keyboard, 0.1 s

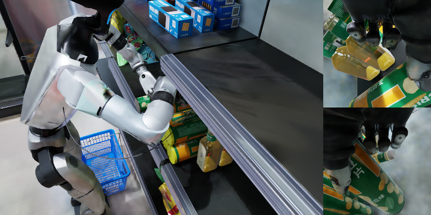R 73 519 690, 70 71 7, 30 -21 -93, 61, tips -12 -56 143, -11 -143 140, 8 -81 91, 21 -85 88, 33 -90 77. L -26 620 863, 52 72 46, 40 27 -87, 62, tips -44 77 112, -36 162 108, -15 99 72, 1 101 74, 16 98 65. Camera 710, 0 63 78, 100 0 0

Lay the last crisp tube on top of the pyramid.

R> a3 f10 w5 k3 q1 x21 L> z3
